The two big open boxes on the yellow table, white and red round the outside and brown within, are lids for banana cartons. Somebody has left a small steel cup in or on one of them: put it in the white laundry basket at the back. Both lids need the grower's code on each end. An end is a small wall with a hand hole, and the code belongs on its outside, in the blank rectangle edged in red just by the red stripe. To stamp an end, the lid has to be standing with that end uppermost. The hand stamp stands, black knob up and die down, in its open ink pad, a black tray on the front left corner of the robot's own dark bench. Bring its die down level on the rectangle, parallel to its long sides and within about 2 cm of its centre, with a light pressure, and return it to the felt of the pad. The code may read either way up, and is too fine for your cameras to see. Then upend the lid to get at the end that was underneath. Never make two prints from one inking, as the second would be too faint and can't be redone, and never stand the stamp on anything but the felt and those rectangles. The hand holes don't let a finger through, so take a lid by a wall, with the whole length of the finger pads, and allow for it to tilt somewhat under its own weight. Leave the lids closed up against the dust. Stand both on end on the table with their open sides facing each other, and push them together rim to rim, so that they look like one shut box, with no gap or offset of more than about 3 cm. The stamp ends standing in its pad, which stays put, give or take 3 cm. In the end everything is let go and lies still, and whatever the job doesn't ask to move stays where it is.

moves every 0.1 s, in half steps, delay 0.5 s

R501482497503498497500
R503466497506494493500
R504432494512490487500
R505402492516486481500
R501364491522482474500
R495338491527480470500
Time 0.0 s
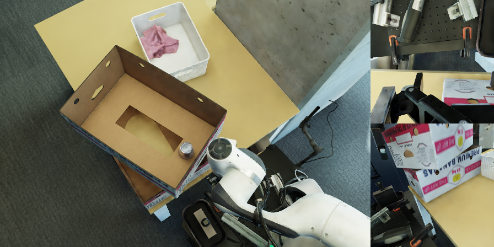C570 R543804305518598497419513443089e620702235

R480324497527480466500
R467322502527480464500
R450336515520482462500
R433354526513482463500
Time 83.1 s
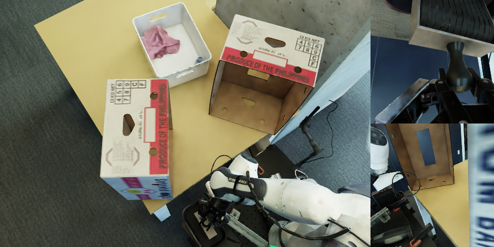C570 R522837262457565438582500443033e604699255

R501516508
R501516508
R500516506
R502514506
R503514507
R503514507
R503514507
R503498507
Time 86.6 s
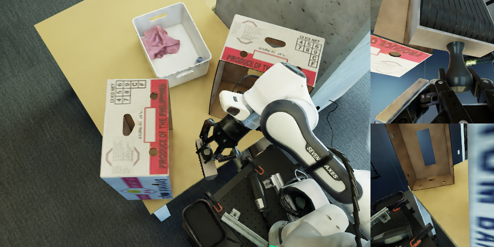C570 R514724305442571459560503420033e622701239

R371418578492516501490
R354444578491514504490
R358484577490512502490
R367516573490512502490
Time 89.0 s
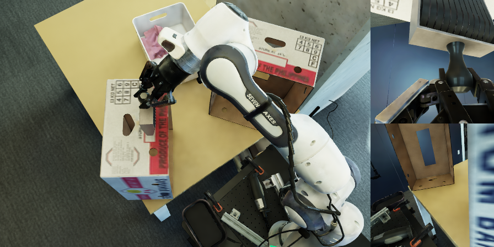C570 R470702336433567468544500410033e589706277

hold
hold
hold
hold
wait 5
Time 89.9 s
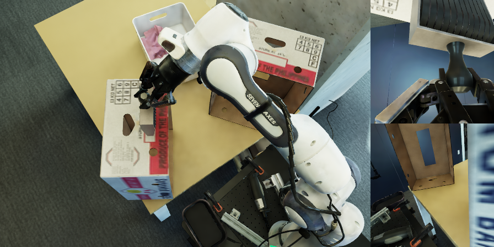C570 R470702336433567468543500410033e589706277

hold
R496522500
R493538498
R495542498
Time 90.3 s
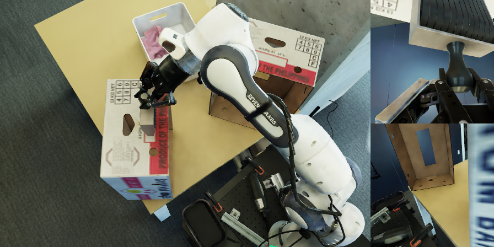C570 R470702336433567468543500410033e590705277

R496544495
R500538496
R502528495
R504524494
R503520492
R502518493
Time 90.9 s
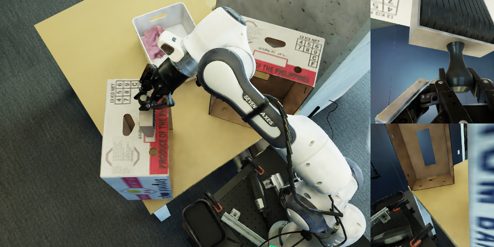C570 R469706336433567468542499409033e590705276

R502518493
R500524494
R500528496
R499530496
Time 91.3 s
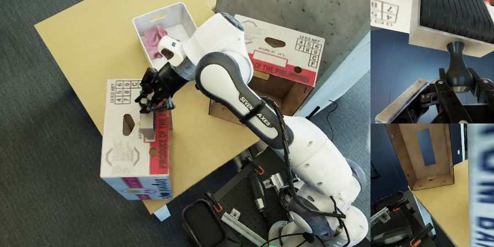C570 R469711336433567468542499409033e592704274

R499530496
R497530497500494500490
R497530497499494498490
R497530497499494498490
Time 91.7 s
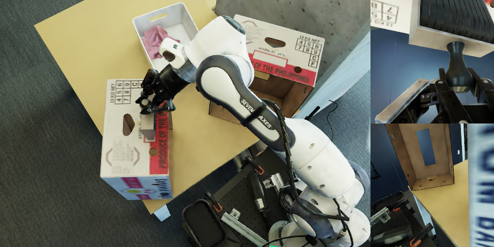C570 R470712336432566469542500409033e593703273

R497530497501494497490
R497530497501494497490
R497530497501494497490
R497530497501494497490
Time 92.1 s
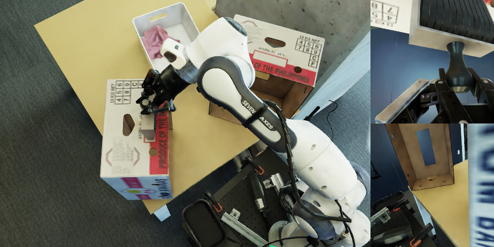C570 R470712336431566469541501409033e594703272

R497530499501494497490
R497530499501494497490
R497514499501494497490
R497496499501494497490
R497468499501494497490
R497440499501494497490
R520402490500494496490
R543374483502496495490
R587388470503496490490
R621412459504496488490
R645464448502494484490
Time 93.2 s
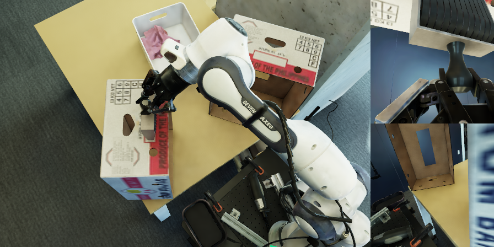C570 R470711335431565469542501409033e594703272

R658504438502494482490
R649550431502490482490
R641584426501488485490
R621616425499484487490
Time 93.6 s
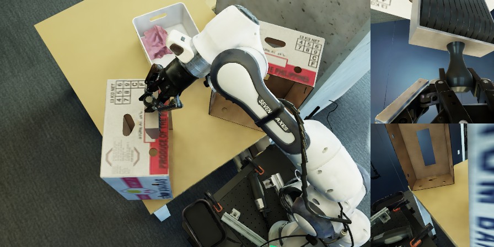C570 R476697331432566468545502411033e595703272

R607638422498482490490
R590652422497480493490
R577656423499480496490
R562656427500482500490
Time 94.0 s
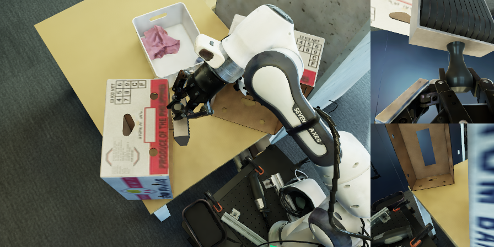C570 R496695323438570466548500412033e604700263

R550654431501484502490
R542650430501484504490
R533648429502484506490
R526644428502484506490
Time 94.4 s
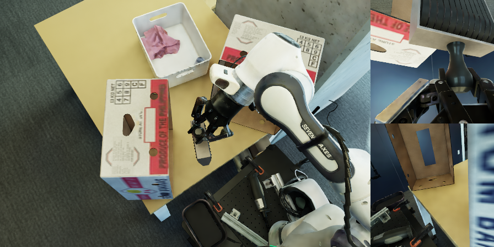C570 R509715312445572458556495418033e615699250

R519638426503484507490
R512634425502486510490
R505628425501486513490
R501626426501486513490
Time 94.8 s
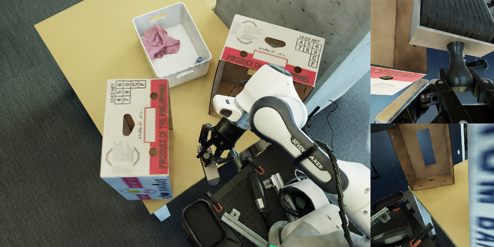C570 R516741302450571451564492424033e622701241

R500624427501486513490
R496622429502486512490
R492620430502486512490
R490620431502486512490e492492529
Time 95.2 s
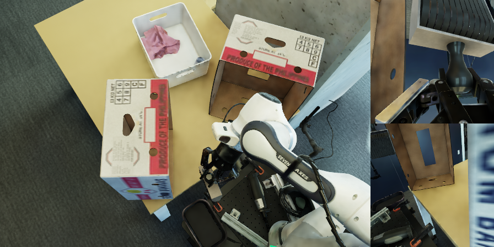C570 R520767291454570446571492430033e626702236

R487620432502486512490e476488544
R483612440500486511490
R480602448500488511490
R477584462499490509490
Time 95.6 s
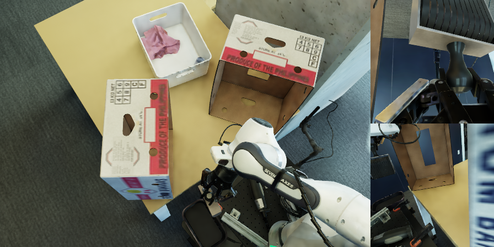C570 R522791280456569442576494435033e627702236

R474568472500490506490
R472546483500492506490
R468530489498494507490
R464508497498496507490
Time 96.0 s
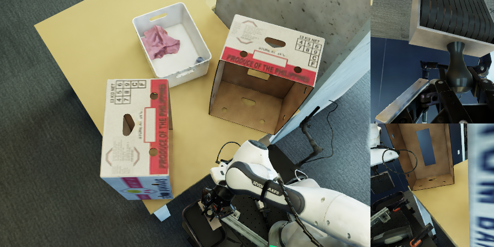C570 R524813268457568441580498440033e625701240

R464492501498496507490
R463480504498496507490
R461474504498498507490
R459472505498498507490
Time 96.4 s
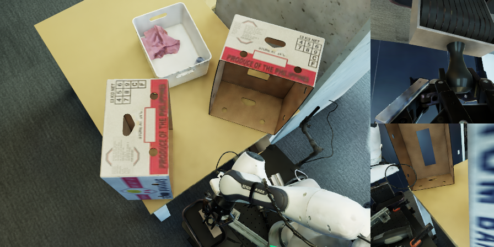C570 R525827263459568440582498442033e618700246

R462472506498498507490
R465474505498498507490
R474480504
R485488499
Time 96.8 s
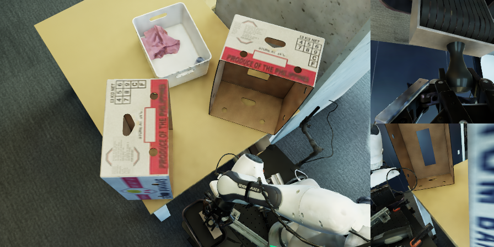C570 R526831262459568439582498443033e615699248

R496496495
R500500496
R503500497
hold
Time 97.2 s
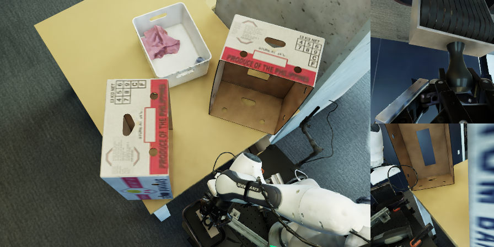C570 R522828263457568440582501443033e615699248

hold
hold
hold
hold
